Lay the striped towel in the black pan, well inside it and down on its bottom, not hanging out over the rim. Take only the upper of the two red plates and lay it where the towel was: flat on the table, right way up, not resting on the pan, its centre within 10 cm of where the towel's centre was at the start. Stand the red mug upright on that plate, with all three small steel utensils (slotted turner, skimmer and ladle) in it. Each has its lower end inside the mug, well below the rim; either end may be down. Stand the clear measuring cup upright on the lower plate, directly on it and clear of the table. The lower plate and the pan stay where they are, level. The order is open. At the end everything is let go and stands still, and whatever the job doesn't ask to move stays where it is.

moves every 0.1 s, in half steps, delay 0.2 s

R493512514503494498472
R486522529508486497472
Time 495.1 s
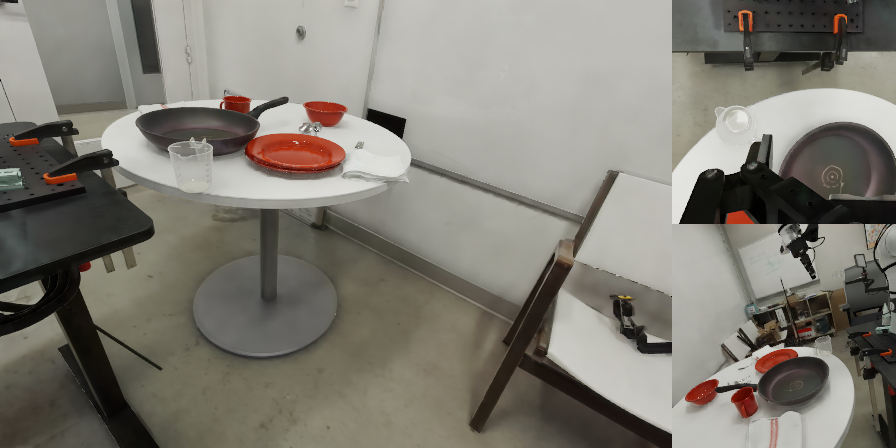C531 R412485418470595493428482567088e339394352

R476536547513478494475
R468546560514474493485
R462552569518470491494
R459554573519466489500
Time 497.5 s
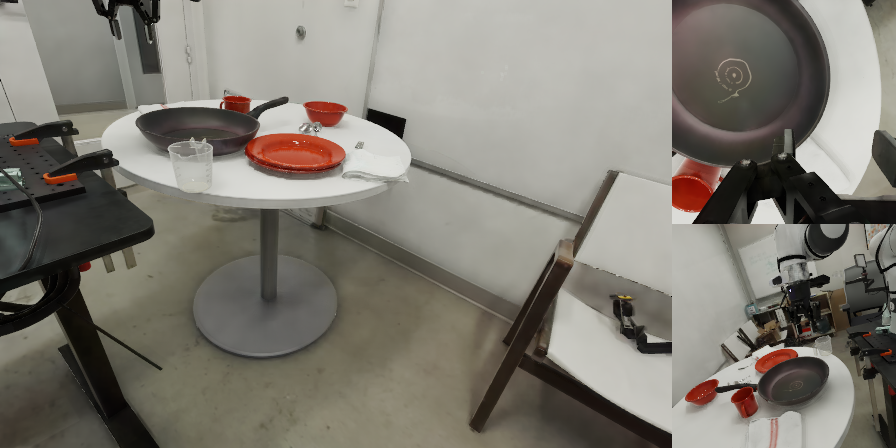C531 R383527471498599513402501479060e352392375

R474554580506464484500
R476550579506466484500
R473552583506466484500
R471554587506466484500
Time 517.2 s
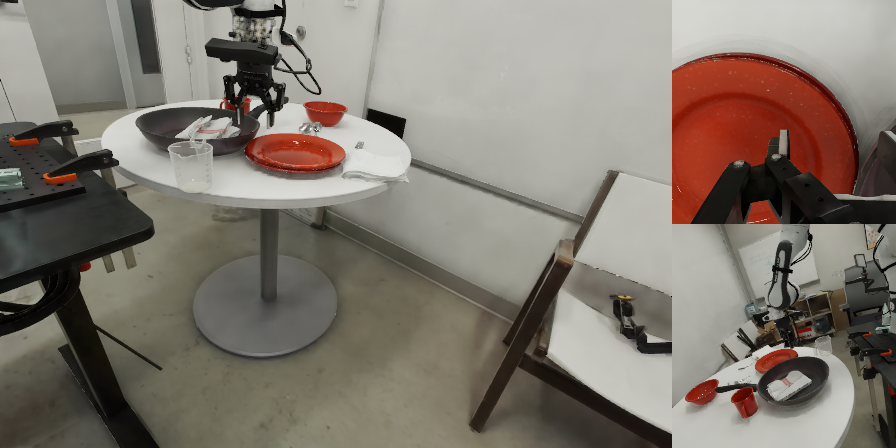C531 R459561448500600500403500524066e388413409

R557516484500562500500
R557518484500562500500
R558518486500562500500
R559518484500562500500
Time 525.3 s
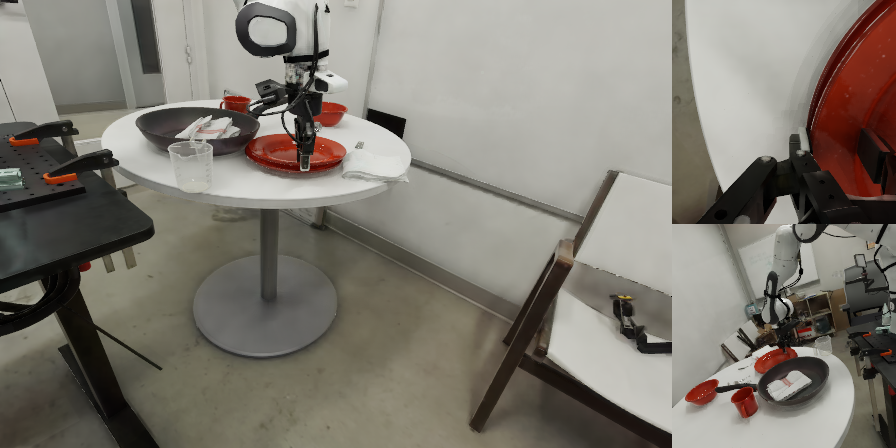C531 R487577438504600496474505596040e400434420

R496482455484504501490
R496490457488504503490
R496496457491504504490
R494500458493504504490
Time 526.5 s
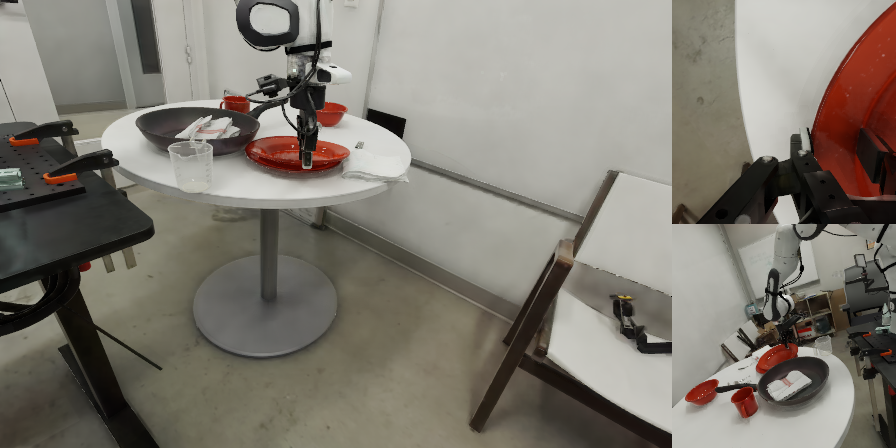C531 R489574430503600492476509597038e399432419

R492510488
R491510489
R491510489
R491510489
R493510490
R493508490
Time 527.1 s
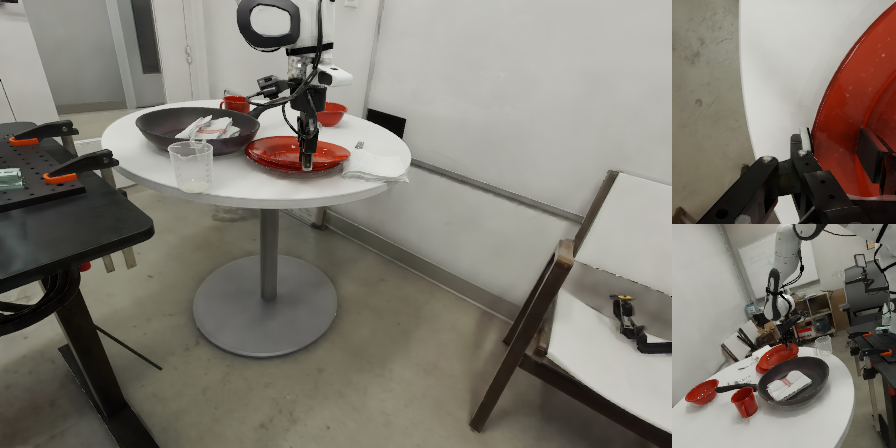C531 R489574430503600492477508597038e400432418

R493508490
R493508490498498501514
R493508490498498501512
R493508490498498501512
hold
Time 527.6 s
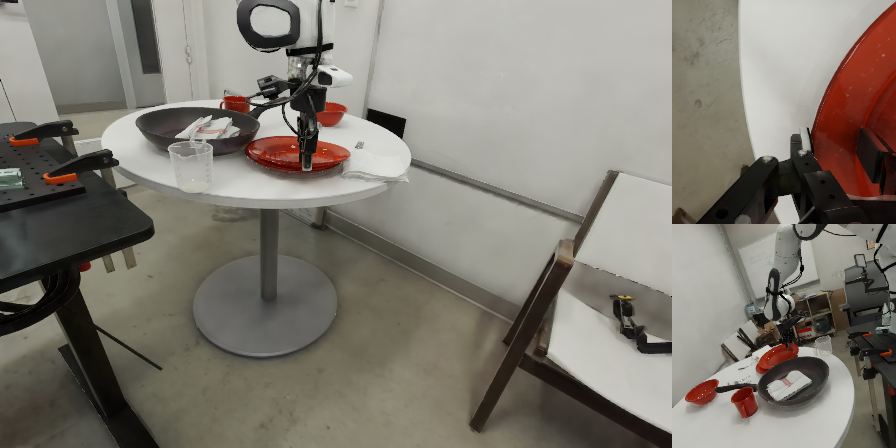C531 R488575429502600492476508597047e401432418

R509496506
R509496506
R509496506
R506496506
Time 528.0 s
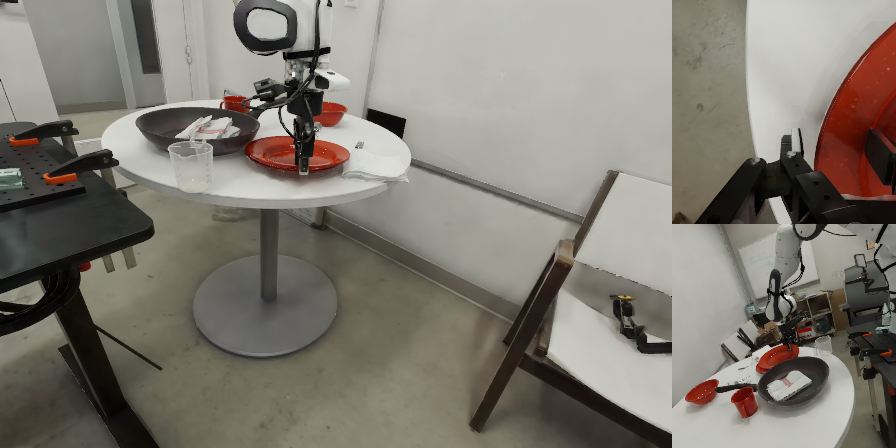C531 R487576428502600492476509597051e401432418

R506496506
R506496506
R505496504
R504470499505500504500
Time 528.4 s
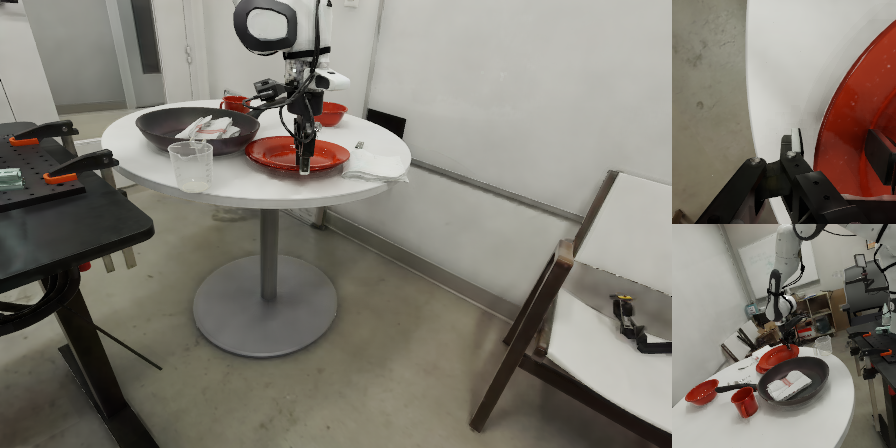C531 R488575428502600492475509596051e401432418

R503444493508500509500
R503436479521496517500
R498436468532494527500
R498446461544492533500
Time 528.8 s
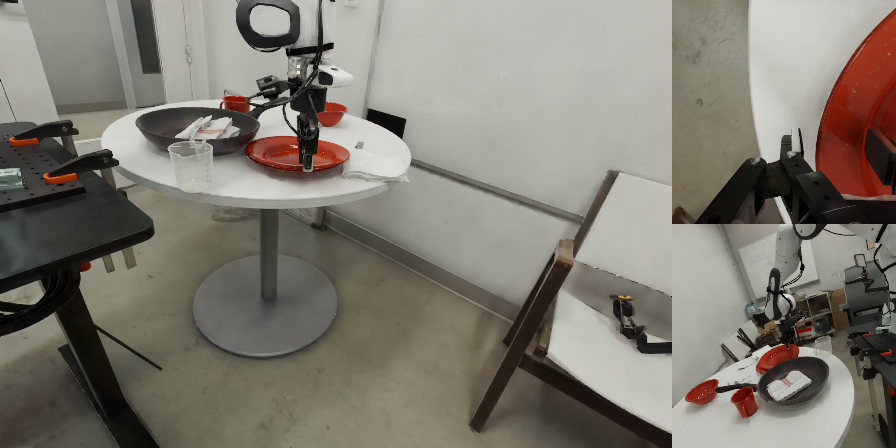C531 R490572427501600494475506597051e402430414

R498458461548492536500
R498472475550492536500
R494484492551492533500
R493494512551492533500
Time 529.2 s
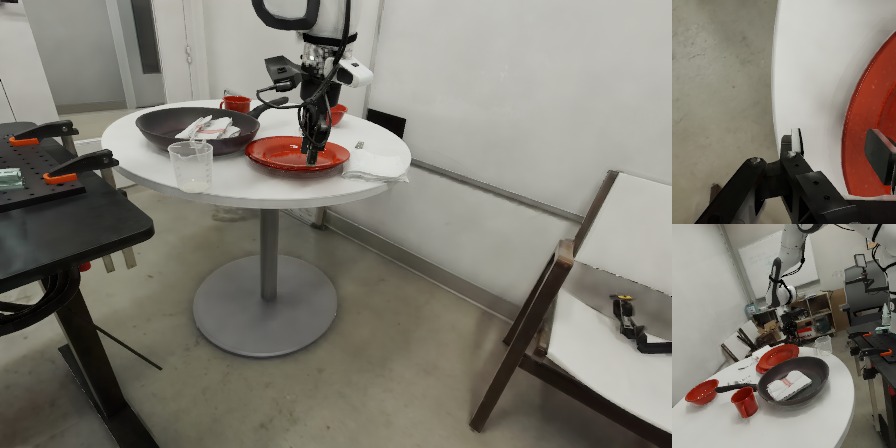C531 R491565418485598513473483595051e408427401

R494504521550492532500
R498516530552492531500
R499524534552492531500
R501528538550492529500
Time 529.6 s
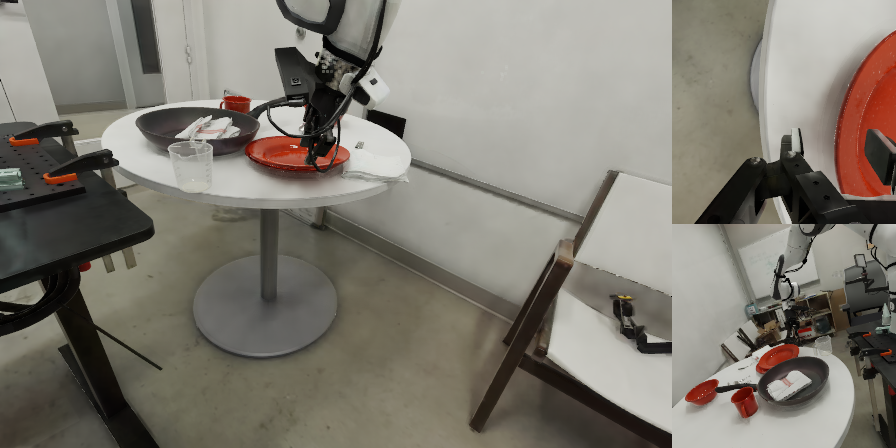C531 R489562417469589535474457586051e415430390

R502528539545494525500
R504526538539496522500
R504522538538496521500
R502520539538496521500
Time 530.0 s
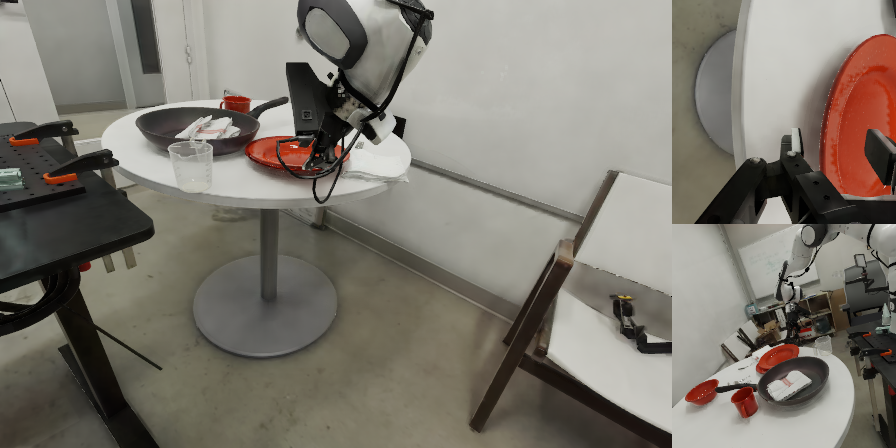C531 R488565419458575551479437574051e423440383

R503518537538496521500
R503516529527496516500
R504512524518498509500
R503508522511498505500
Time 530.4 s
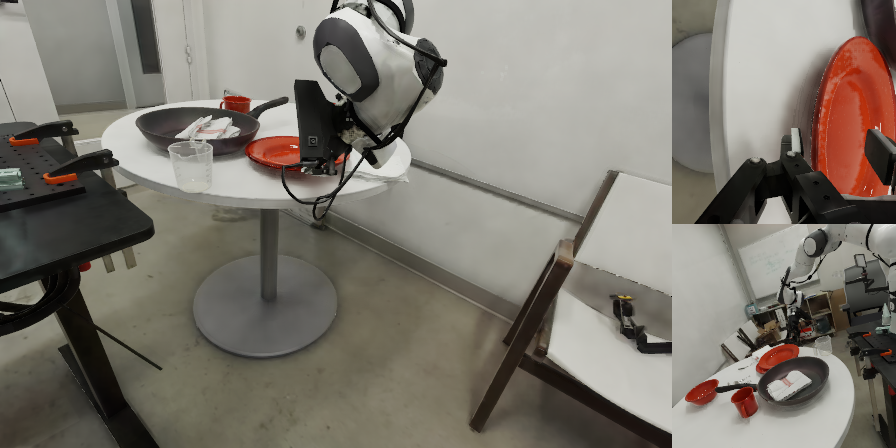C531 R488567422451562561484425564051e427449378

R501502523509498503500
R498498523507498503500
R497500521507498503500
R496504515
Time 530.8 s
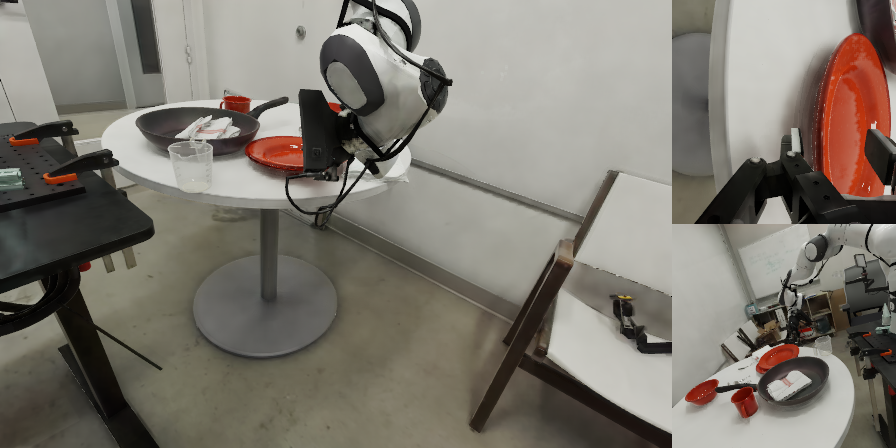C531 R489567423450560563484423562051e428453377

R497508509
R497508502
R499504498
hold
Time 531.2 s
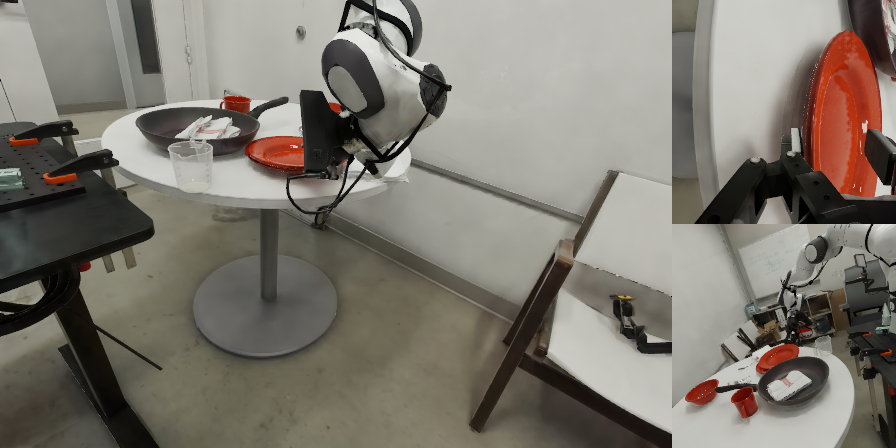C531 R489568425449558564485421559051e429455377

R501496497
R501496497
hold
hold
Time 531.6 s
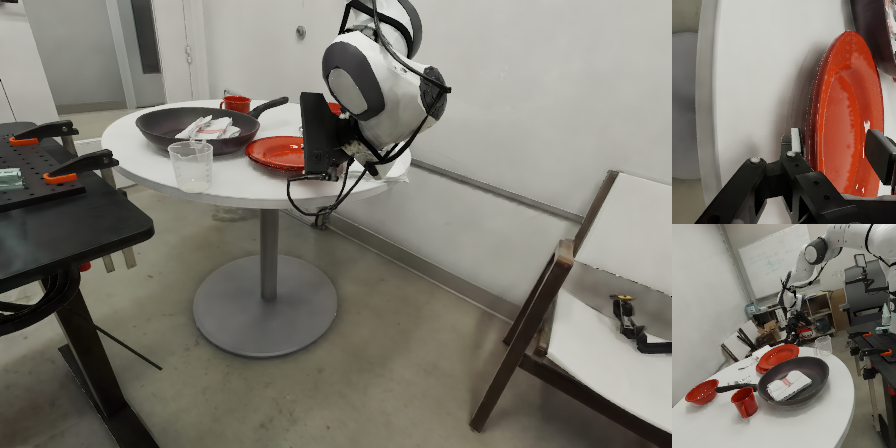C531 R489568425449558563485421560051e429456378

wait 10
R498506511
R498514523
R497514521
R501520526
R502526525
R507530524
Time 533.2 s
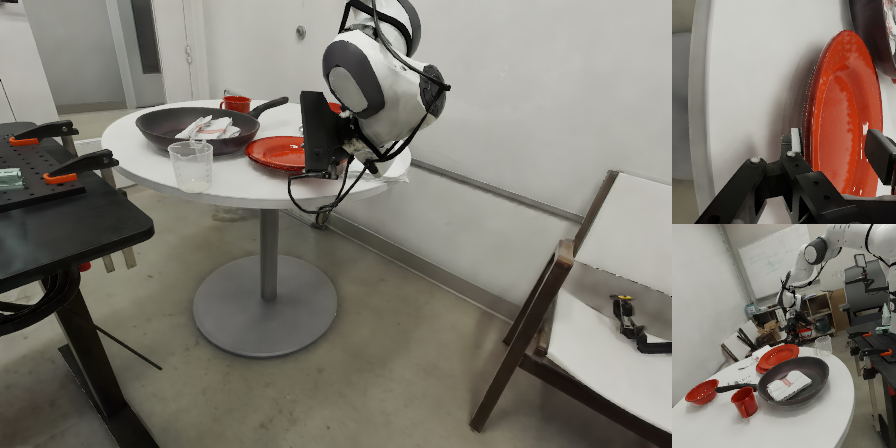C531 R488568427448558563484421559051e428456379

R508528519
R512528518
R515528519499506498500
R517530522499506498500
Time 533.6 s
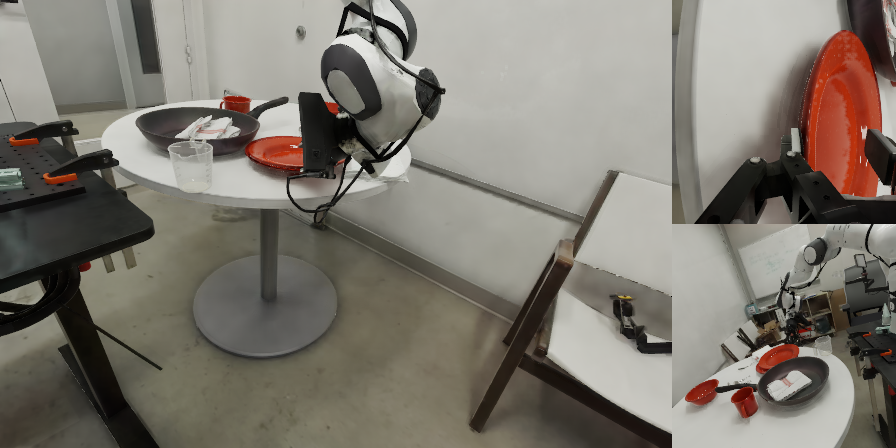C531 R487569429447557563484421559051e428456380

R518532524
R519530521
R518528517
R521524513
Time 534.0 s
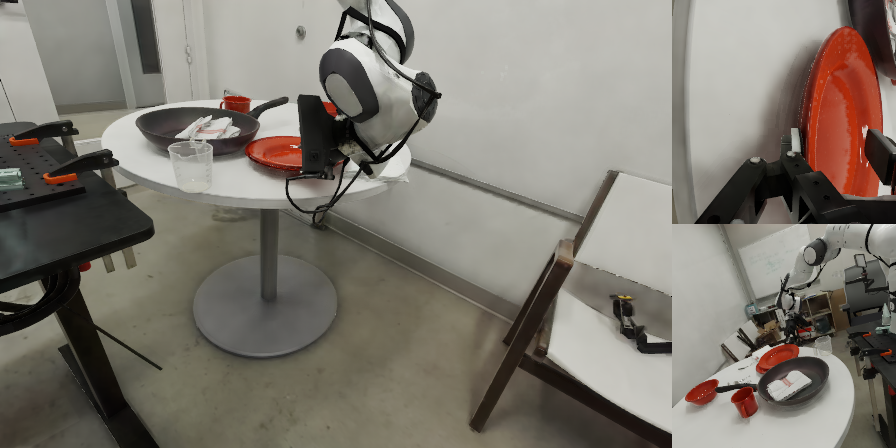C531 R486570431447557563484421559051e429457381

R521522510497506499500
R523520509497506499500
R521520510497506499500
R517518508
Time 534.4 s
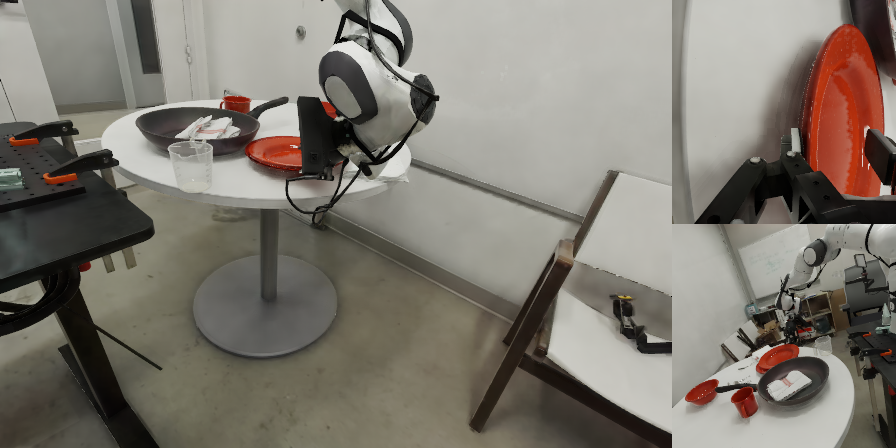C531 R487571432448557563484421559051e429458381

R511514505
R507508500
R504500499
R503496498
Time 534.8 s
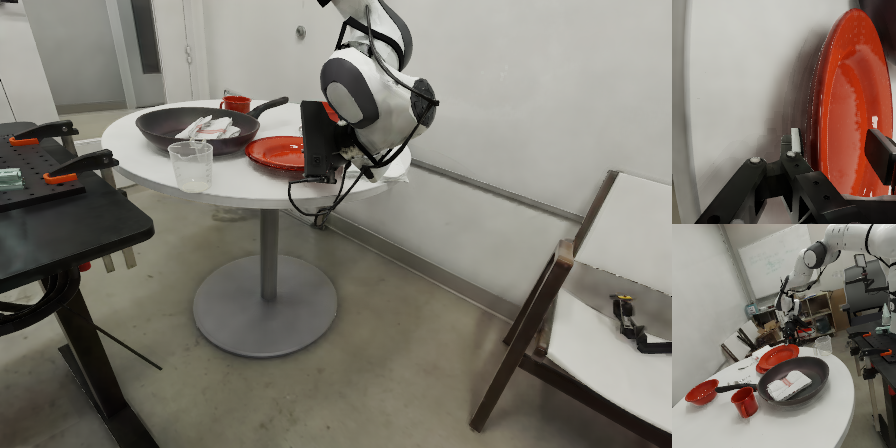C531 R489574433449558563485422560051e429460381

R501494497
R497496499
R496496501
R494496502
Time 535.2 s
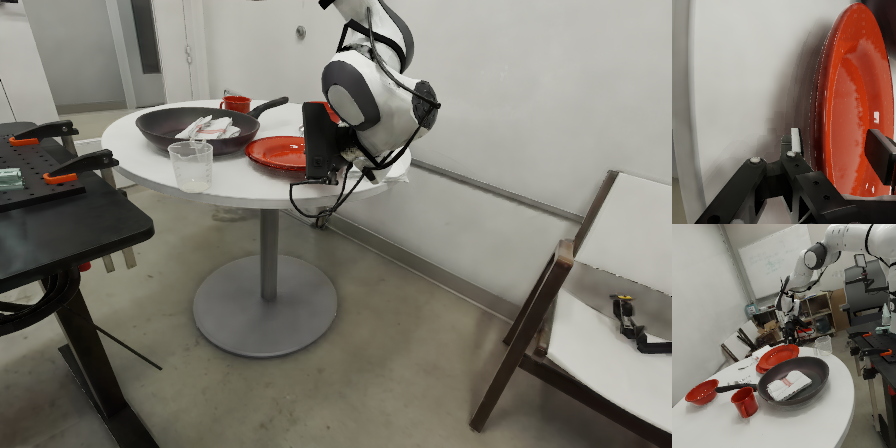C531 R490574433450558564485421560051e429461381

R494498499
R494498499
R496498498
R496498498
R496498498
R496498498
R496498498
R496498498
R496498498
R496498498
R494498499
R494498499500498500460
R496498498500498500460
R496498498500498500460
R498498497500498500463
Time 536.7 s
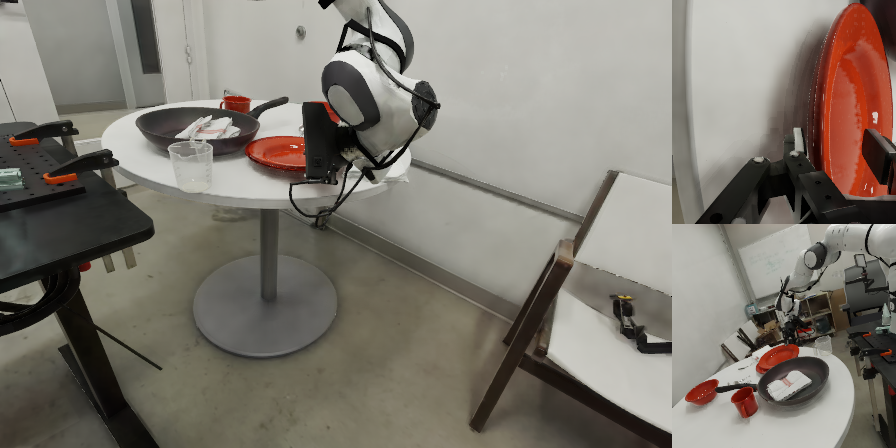C531 R489574433449558564486421560037e429461381

R498498497500498500472
R499498498500498500481
R499500498499500498489
R501504497499500498489
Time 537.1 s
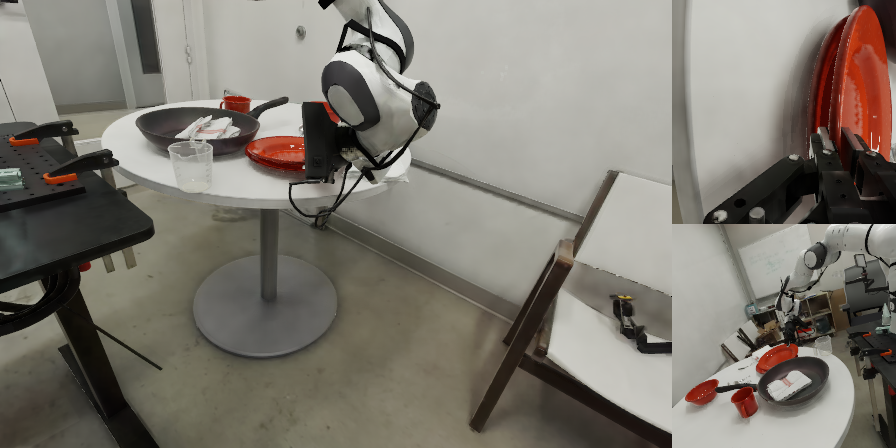C531 R489573433449557564486421559011e429461381

R501508497499500498490
R501510497
R501510497
R501510497
R501510497
R501510497
R501510497
R501508497
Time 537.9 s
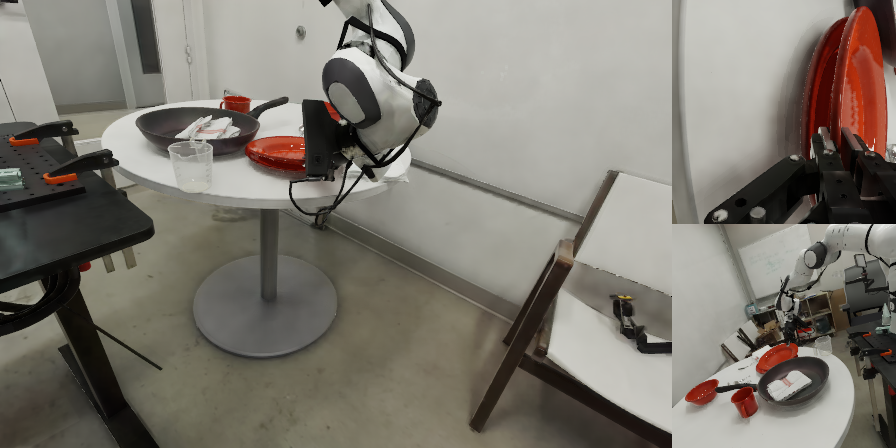C531 R489572433448557564485421559010e429461381

R501508497
R509492492508500502490
R516476484517500503490
R525450483523502506490
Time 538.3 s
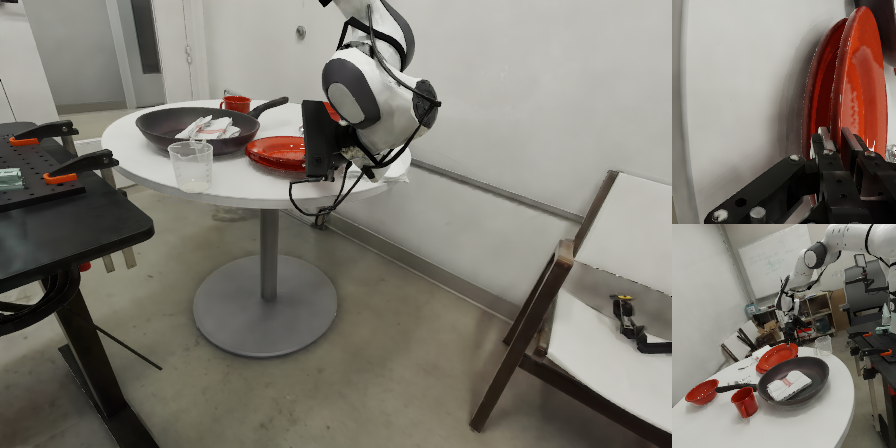C531 R489572433449557564485420559010e429461380

R534426487527502508490
R536388496527502508491
R533360502526502507494
R517334518526502507494
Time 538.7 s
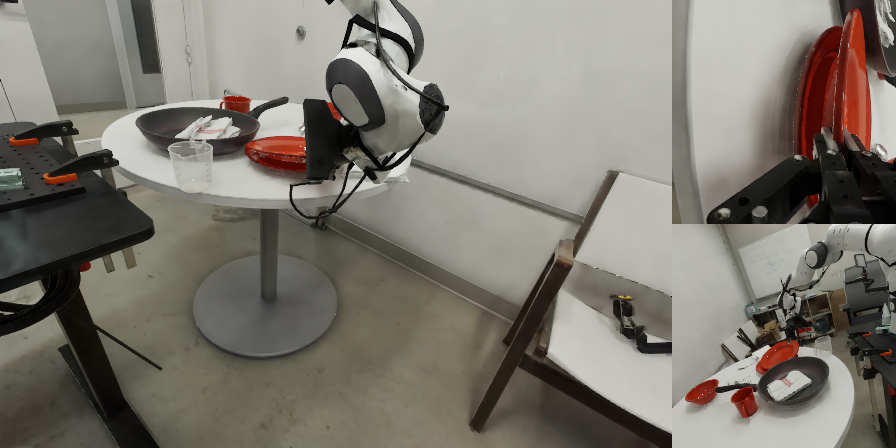C531 R490567429448551568487416553006e430460376

R508354526522502507494
R497340531522502507495
R459348551520506508495
R427352568518510509495
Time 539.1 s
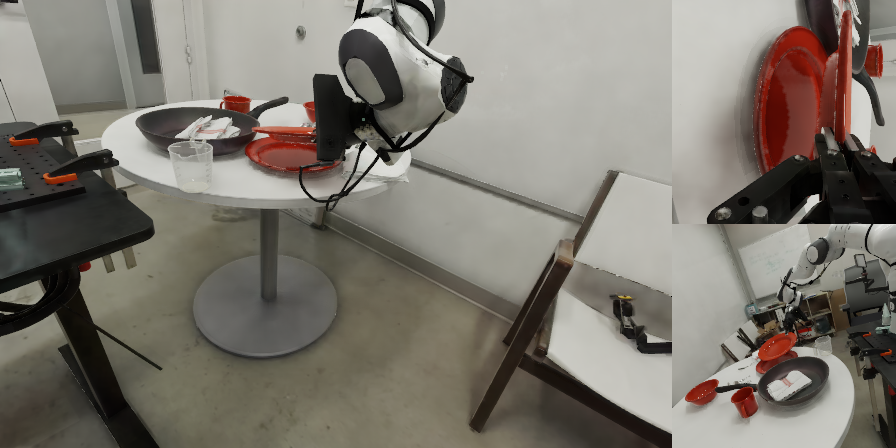C531 R493552429447548571486413548006e428454374

R432380560516510509495
R426410562511512505495
R424434563508512502495
R417446567510514501495
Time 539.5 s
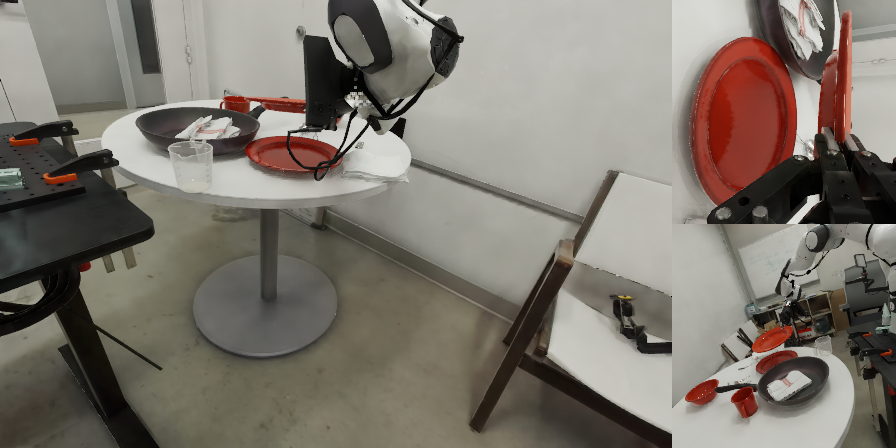C531 R485540435448544573489411545006e424441375

R434452556510512501495
R432450557509512499495
R433450559509514499495
R429448567509514499495
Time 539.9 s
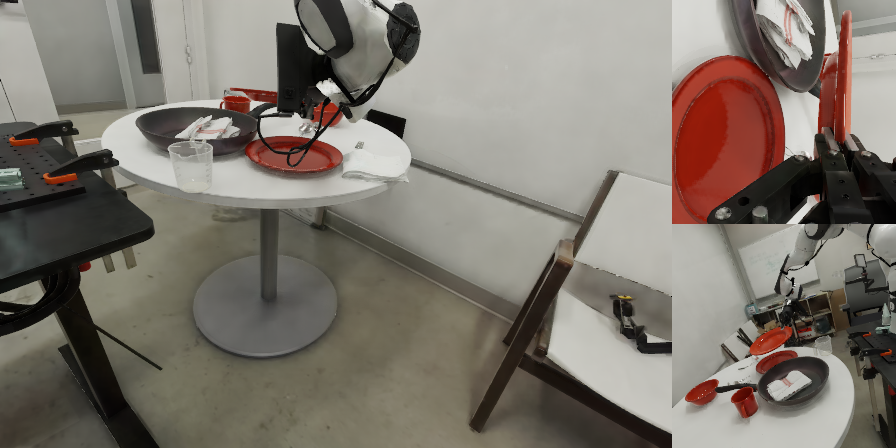C531 R474539442450544575492412546006e419431378

R444450557509512499495
R442450558508512497495
R440450562508512497495
R435450568508514497495
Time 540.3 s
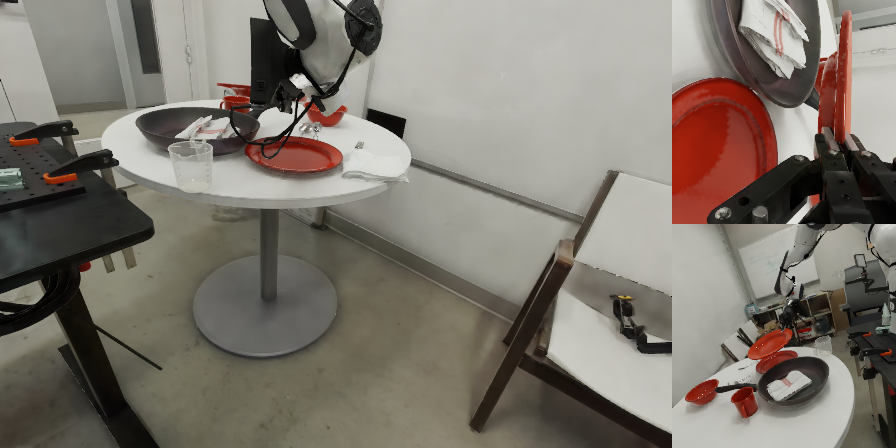C531 R464539449453545576493412547006e413424380

R450450558509512499495
R446450560509512499495
R446450563511514498495
R440452569509514496495
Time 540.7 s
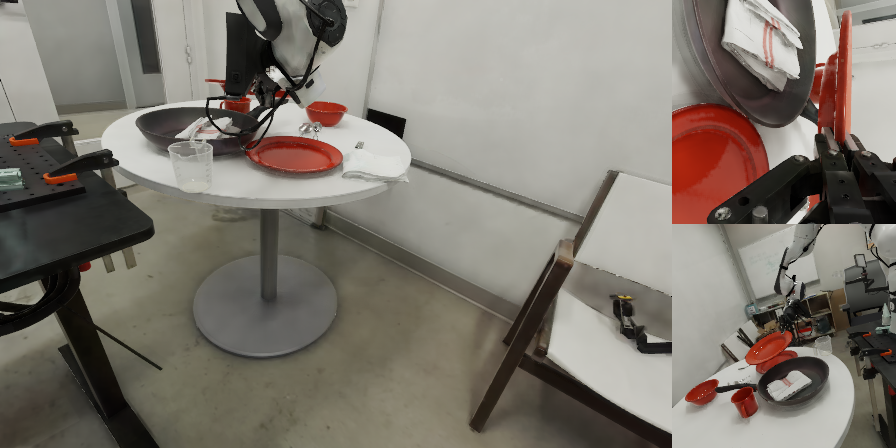C531 R454539455456545577495413548006e408418383

R452454558509512496495
R449452560508512497495
R448450563509514499495
R441450570509514499495
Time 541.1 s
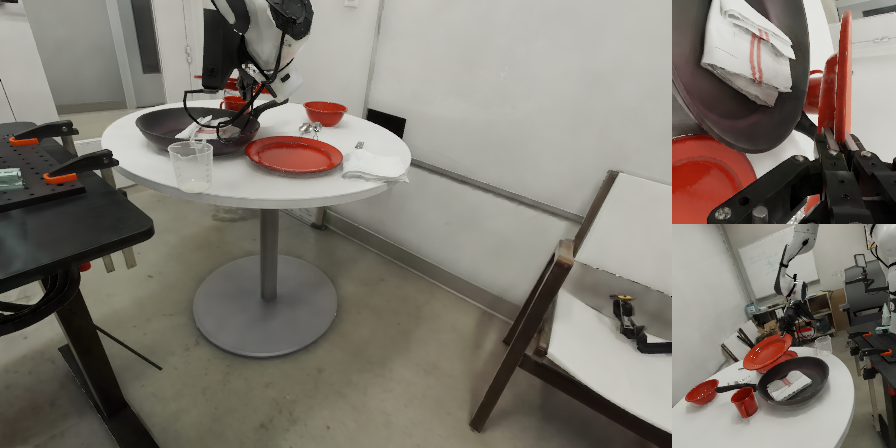C531 R444539462459546579496413549006e402413385

R456452560511512498495
R455452562509512496495
R452452565509514496495
R445452573511514498495
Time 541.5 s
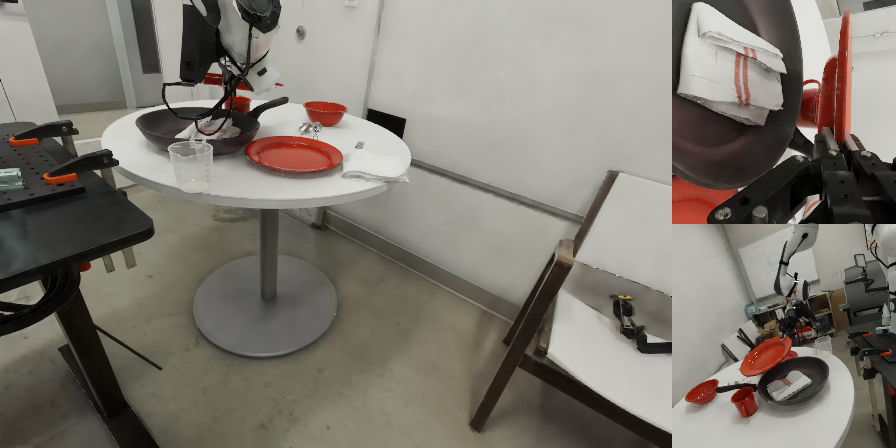C531 R434539468462547580498413549006e397410387

R457452562511512498495
R456452563509512499495
R456452568511512498495
R449452575511514498495
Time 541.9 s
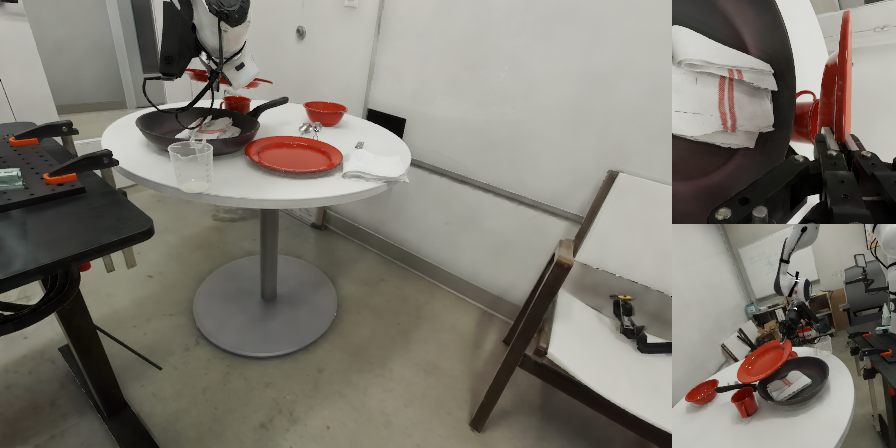C531 R424539475466547581499413550006e393407389

R462452566511512498495
R456452568511512498495
R454452572511512498495
R447452579511514498495
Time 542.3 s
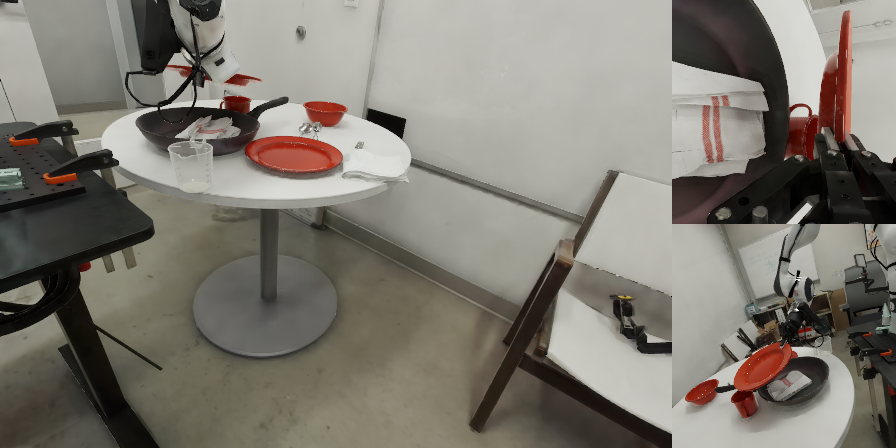C531 R415539481469548582501414550006e388405392

R462452569511512498495
R458452571513512498495
R456450575513514498495
R451450581513514498495
